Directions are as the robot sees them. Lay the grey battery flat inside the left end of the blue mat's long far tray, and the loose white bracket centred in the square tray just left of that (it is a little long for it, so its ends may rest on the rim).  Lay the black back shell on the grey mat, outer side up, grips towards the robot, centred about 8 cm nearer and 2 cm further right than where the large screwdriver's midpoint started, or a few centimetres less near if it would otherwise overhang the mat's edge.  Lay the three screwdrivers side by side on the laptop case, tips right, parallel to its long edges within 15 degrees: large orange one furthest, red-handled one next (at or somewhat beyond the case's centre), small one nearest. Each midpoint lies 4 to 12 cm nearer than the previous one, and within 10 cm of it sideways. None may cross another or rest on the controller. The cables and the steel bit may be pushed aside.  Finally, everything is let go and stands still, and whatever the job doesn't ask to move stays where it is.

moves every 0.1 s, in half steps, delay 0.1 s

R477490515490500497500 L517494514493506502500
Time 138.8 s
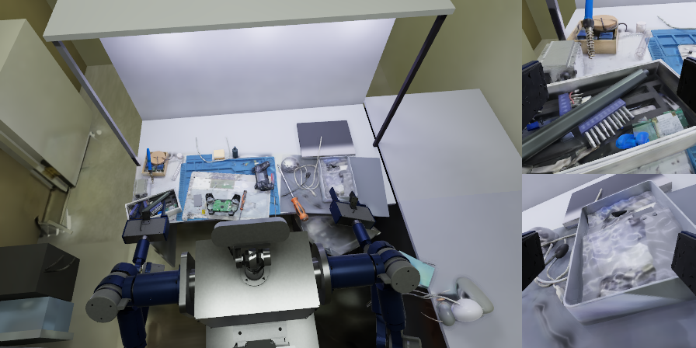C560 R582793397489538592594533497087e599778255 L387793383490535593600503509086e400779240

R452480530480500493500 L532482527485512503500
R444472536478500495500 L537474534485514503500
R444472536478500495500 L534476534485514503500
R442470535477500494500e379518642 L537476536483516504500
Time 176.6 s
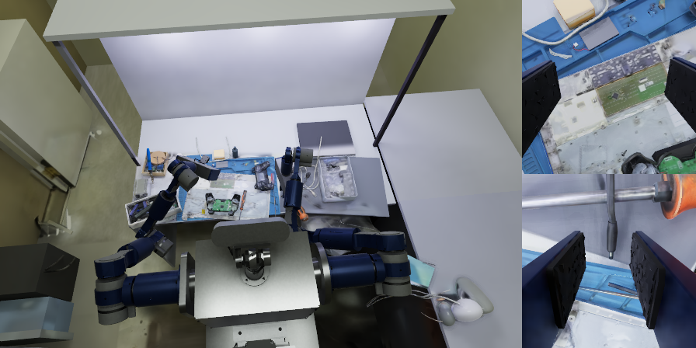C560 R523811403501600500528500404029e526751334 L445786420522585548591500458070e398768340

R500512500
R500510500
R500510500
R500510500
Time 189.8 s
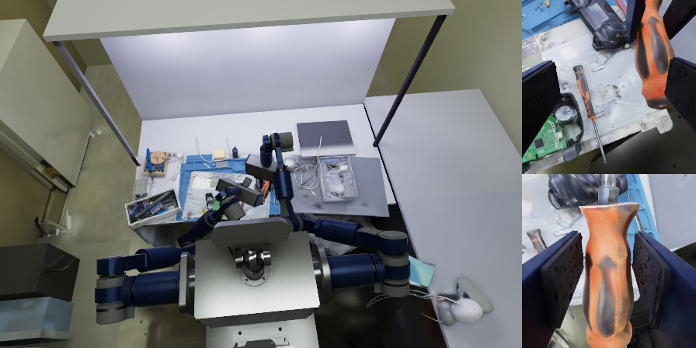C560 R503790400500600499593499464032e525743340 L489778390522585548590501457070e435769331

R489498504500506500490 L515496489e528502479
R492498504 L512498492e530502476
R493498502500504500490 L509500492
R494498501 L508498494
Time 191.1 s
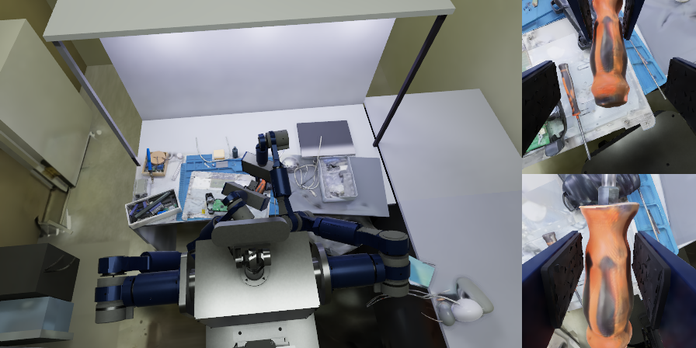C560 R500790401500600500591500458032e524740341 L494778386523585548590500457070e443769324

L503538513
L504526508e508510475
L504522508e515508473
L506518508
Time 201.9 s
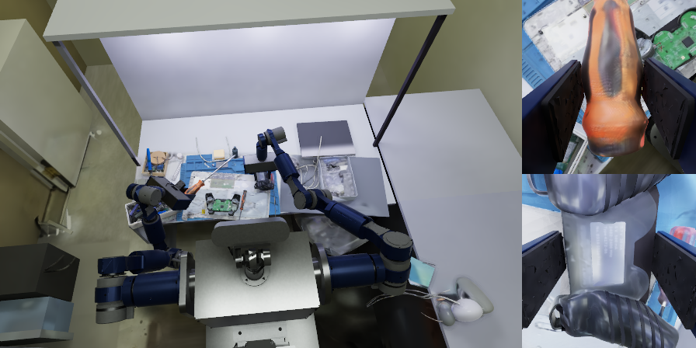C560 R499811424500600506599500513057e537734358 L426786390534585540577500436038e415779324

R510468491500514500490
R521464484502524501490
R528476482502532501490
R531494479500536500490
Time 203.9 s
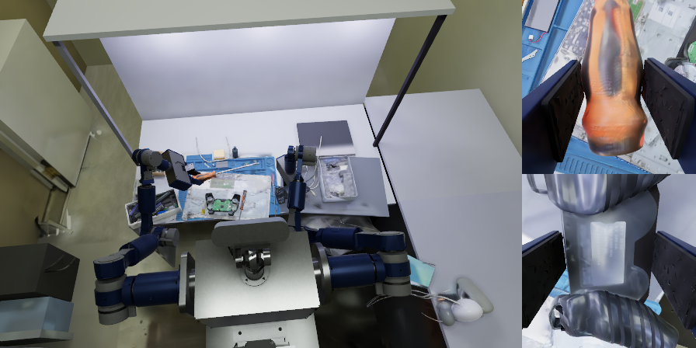C560 R530806402506600503542500409057e529755334 L433794413550585517533499406038e401766341

R527516481500536500490 L514520546500532500490
R521514484500530500490 L512526539500526500490
R515510489500520500490 L508520528500518500490
R511508493500516500490 L506520518500514500490
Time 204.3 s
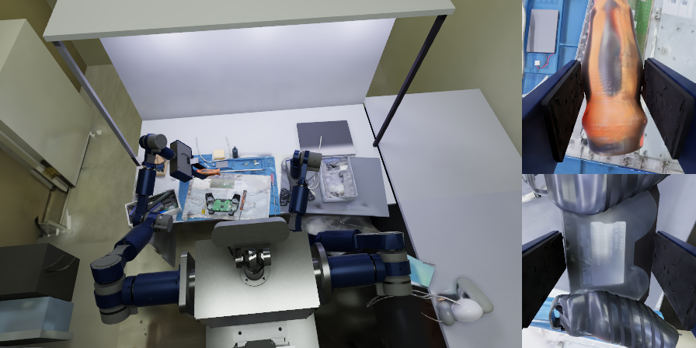C560 R535809399507600502519500402057e529756331 L436799422552585506512499401038e398755350

R511506493500514500490 L506520515500512500490
R508506494500510500490 L504520511500510500490
R507504495500508500490 L504514511500508500490
R505502497500508500490 L502512507
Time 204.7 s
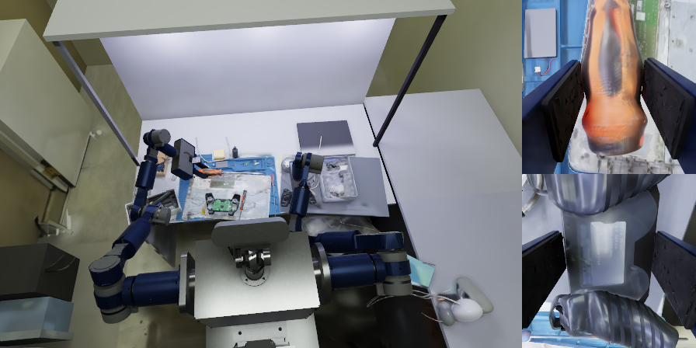C560 R537810397507600501510500401057e528757330 L436803425553585501504499400038e397749353

R504502498500506500490 L502508504500504500490
R504502498500504500490 L502508504500506500490
R504502498500506500490 L503508505
R504502498 L502508504500504500490
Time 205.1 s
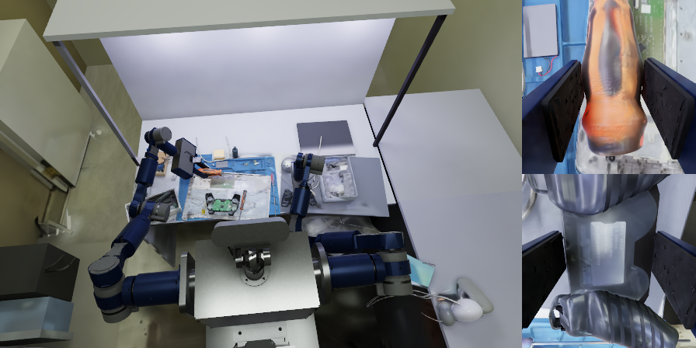C560 R538811397507600500506500400057e528757330 L436805426553585500501499400038e397745355

R503502497500504500490 L502508504500506500490
L502504501
hold
hold
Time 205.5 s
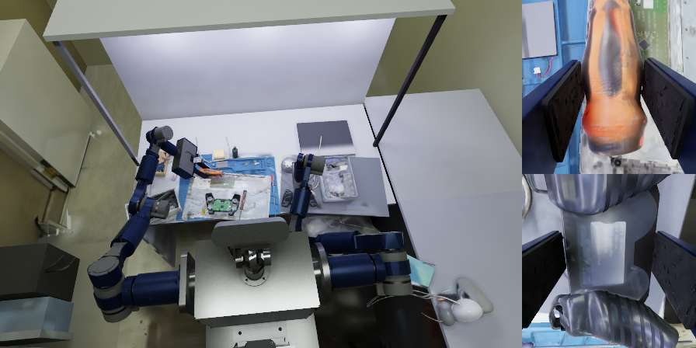C560 R539811396507600500503500400057e528757330 L437807427553585498498499400038e398742357

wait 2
R500504500
R500510500
R500510500
R500508500
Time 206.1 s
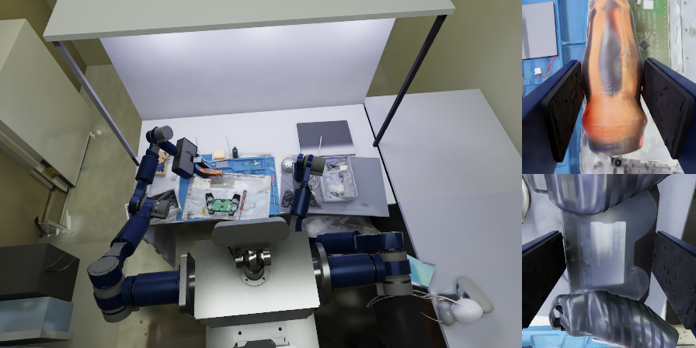C560 R539812396507600500503500400057e528757329 L437807427553585498498499400038e398742357

R500508500
R500510500
R500512500
R500510500
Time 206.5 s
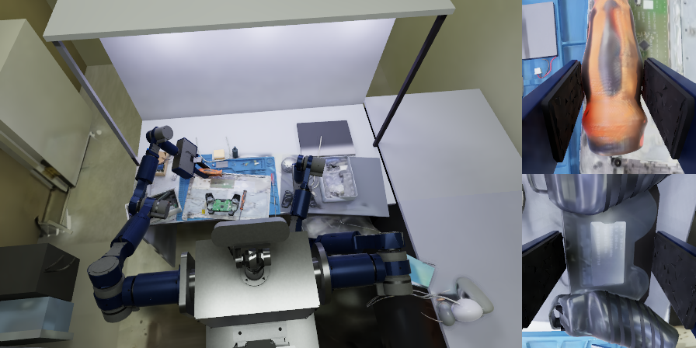C560 R539814396507600500503500400057e528758329 L437807427553585498498499400038e398742357

R500508500
R500508500
R500510500
R500510500
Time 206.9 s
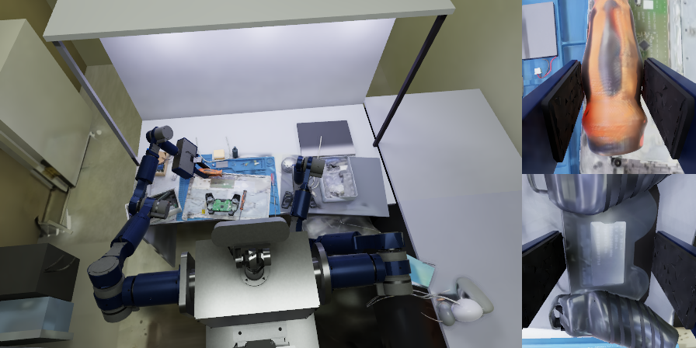C560 R539816396507600500503500400057e529759328 L437807427553585498498499400038e398742357

R500508500
R500500500
R500500500
R500502500
R500498500
R500498500
R501498498
R501496498
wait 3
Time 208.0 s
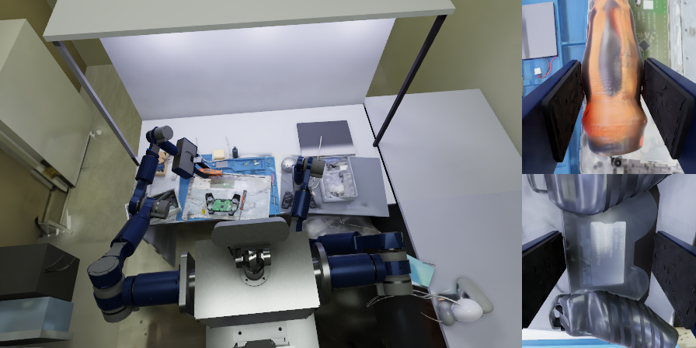C560 R539816396507600500503500400057e529759328 L437807427553585498498499400037e398742357

L500506503
L500510503
L500510500
L500506500
L500508500
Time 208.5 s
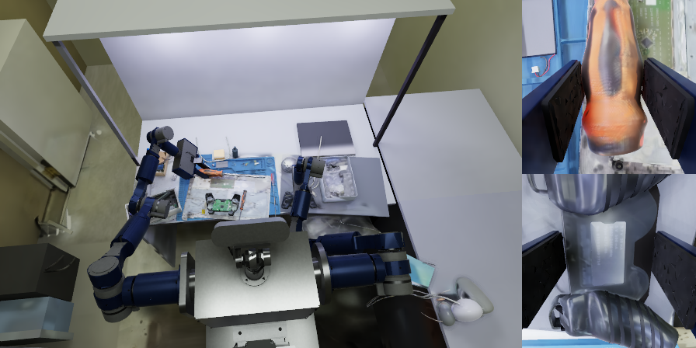C560 R539816396507600500503500400057e529759328 L437808427553585498498499400037e398741357

L502510501
L502512501
L500508500
L500506500
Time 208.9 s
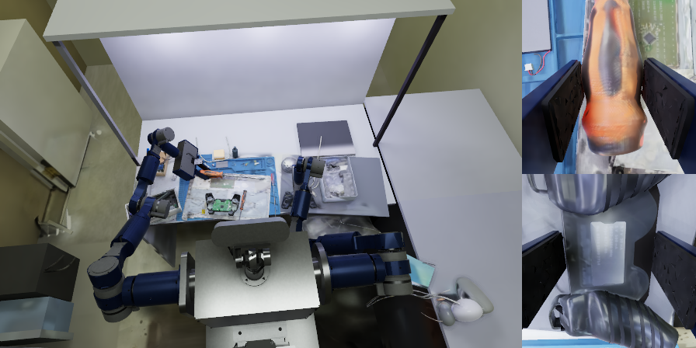C560 R539816396507600500503500400057e529759328 L437810427553585498498499400037e398741357

L500510500
L500512500
L500508500
L500500500
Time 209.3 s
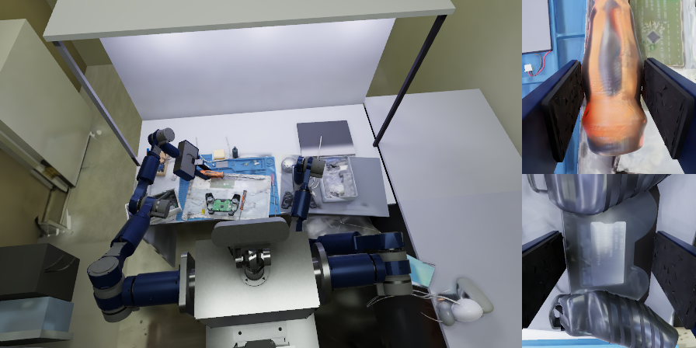C560 R539816396507600500503500400057e529759328 L437811427553585498497500400037e398741357

L500500500
hold
hold
R500500500500500500514 L500500500500500500517
R498500499500500500514 L500502500500500500517
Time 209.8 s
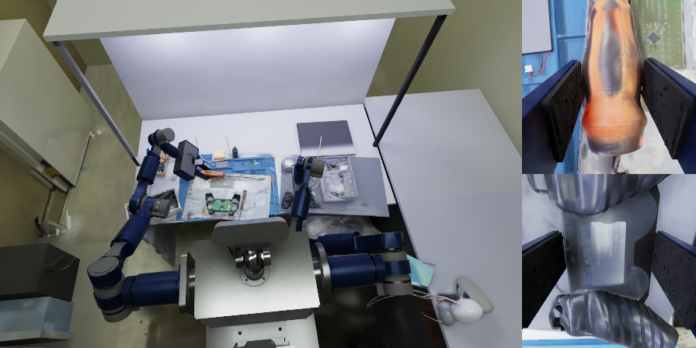C560 R539816396507600500503500400059e529759328 L437811427553585499497500400041e398741357

R500500500500500500509 L500502500500500500509
hold
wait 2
R500462500500498500500 L490464499
R500426500500494500500 L480430496
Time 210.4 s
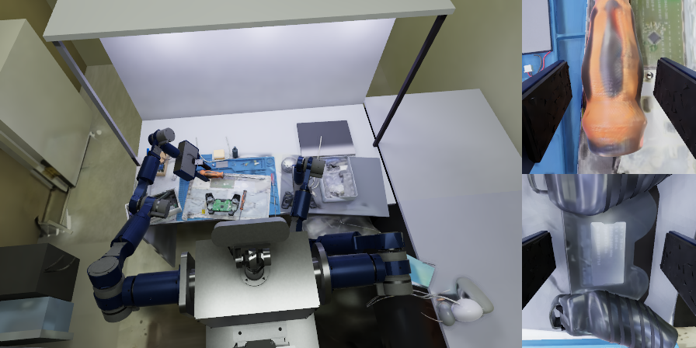C560 R539815396507600500503500400071e529758329 L437810427553585498497499400054e398741357

R488422498500490500460 L468426482
R478432495501488498460 L462430468
R470460493501482498476 L459448458
R466484490500476500489 L461462457
